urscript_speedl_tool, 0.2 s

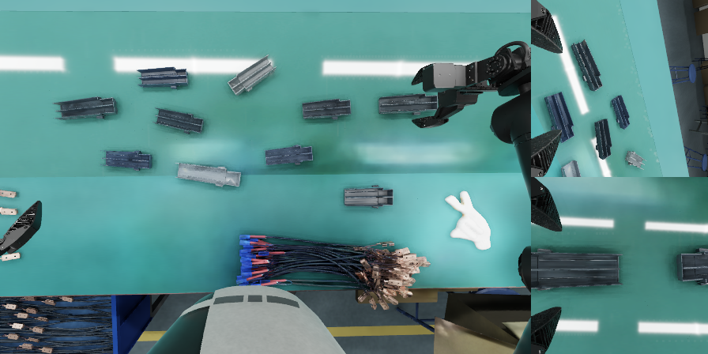R 415 695 169, -16 99 -1, -4 0 100, 92. L -471 501 -48, 29 60 75, 93 2 -38, 92. Camera 725, 2 100 -5, 100 -2 0

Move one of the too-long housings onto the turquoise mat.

speedl(in_tool([-0.004, 0.001, 0.010, 0.00, 0.00, 0.00]), a=5) # right
rq_move(0) # right
speedl(in_tool([0.000, 0.000, 0.000, 0.00, 0.00, 0.00]), a=5) # left
rq_move(0) # left
